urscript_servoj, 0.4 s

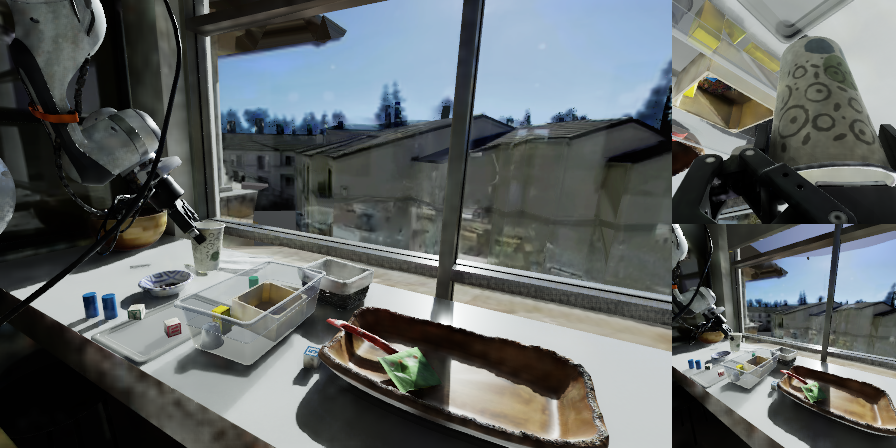R joints 36 10 -2 -129 -54 136 114, 522 229 206, 43 -37 -82, 65 76 -1, 81. Camera -13 -469 435, 84 49 -22, 50 -86 2
servoj([0.6251, 0.1813, -0.0405, -2.2504, -0.9428, 2.3791, 1.9970])
rq_move(23)

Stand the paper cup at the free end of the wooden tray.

servoj([0.4739, -0.0355, -0.1367, -2.4413, -1.0130, 2.4888, 1.8406])
rq_move(24)
